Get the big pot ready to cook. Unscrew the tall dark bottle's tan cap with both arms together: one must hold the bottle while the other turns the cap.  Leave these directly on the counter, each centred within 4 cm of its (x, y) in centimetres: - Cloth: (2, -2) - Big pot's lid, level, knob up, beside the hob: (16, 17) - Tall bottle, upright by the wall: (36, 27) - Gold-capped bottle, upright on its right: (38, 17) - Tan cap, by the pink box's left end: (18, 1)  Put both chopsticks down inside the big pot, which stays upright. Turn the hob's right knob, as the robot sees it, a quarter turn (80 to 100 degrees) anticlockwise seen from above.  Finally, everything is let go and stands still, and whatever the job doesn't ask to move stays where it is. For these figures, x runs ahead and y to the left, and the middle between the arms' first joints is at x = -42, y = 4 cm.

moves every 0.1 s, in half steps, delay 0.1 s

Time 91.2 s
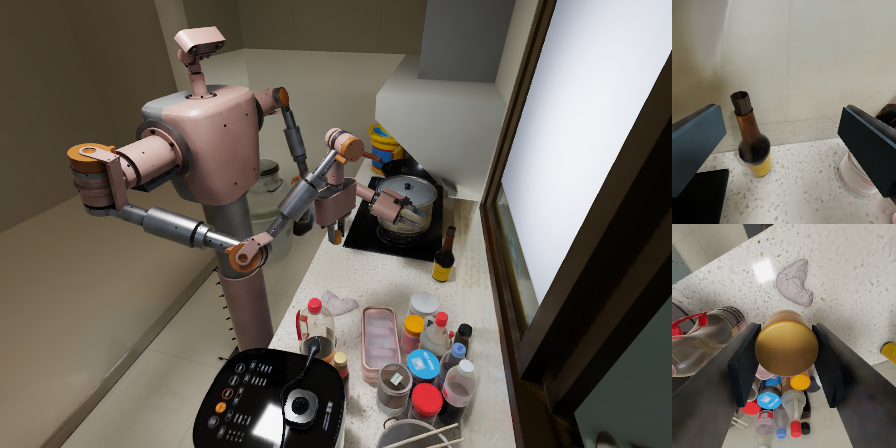C534 R502644442501600500564500576033e455622401 L574653482586530458456500410077e477666580

L480476492501508502500e527488516
L495492498e519492510
hold
hold
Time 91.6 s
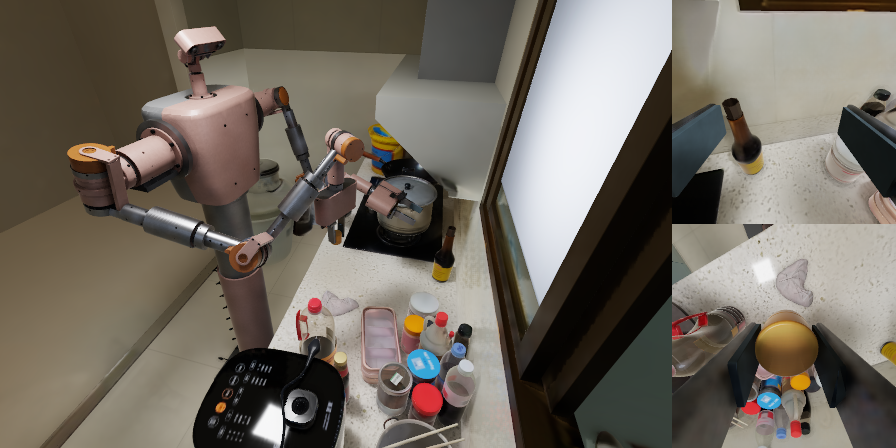C534 R502644442501600500564500576033e455622401 L571650481584531455453500412077e481665582

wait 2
R505506502500504500490e499502503
R519522510502512499490e498506505
R538542518506522498490e496510508
R556562526509530497490e494516513
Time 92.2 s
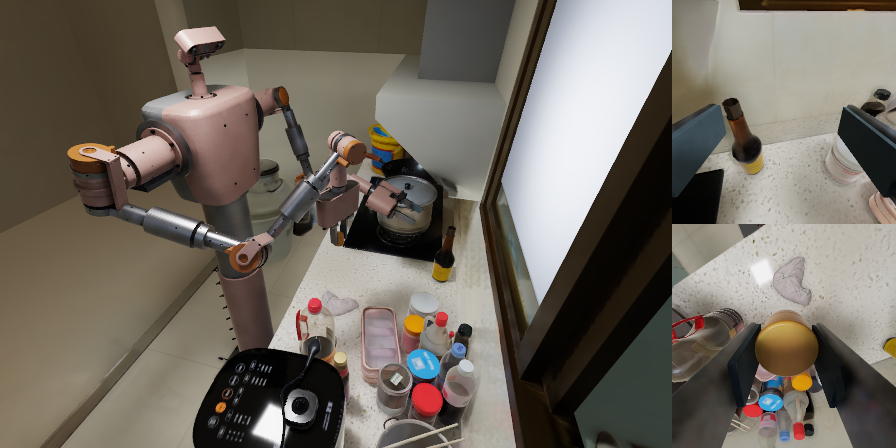C534 R506648443501600502571497570033e454624402 L571650481584531455453500412077e481665582

R568582528509538497490e492520518
R574600526509544497490e490524521
R576614521509548497490e489526521
R575624513509550495490e487526524
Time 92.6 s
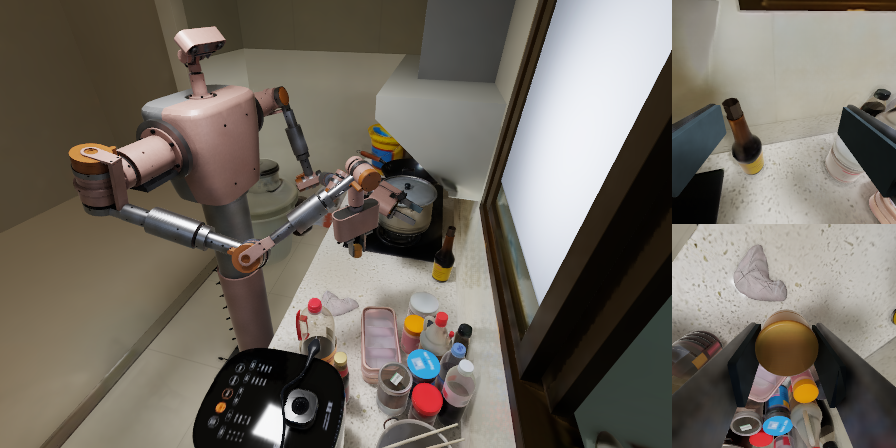C534 R525671449508599509592489538033e452628407 L571650481584531455453500412077e481665582

R568632505506550494490e486528524
R559636498504550494490e486526524
R547632489502546493490e487522524
R536622483500542494490e487522522
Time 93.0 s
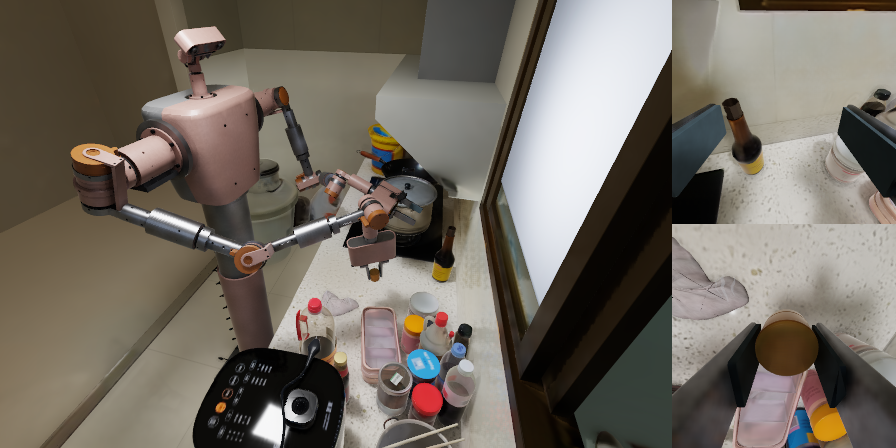C534 R536695449516598508598483505033e449633411 L571650481584531455453500412077e481665582

R527608480500536494490e489518521
R517590483500528494490e489514517
R510568486499520496490e493510511
R503538490499510498490e496504508
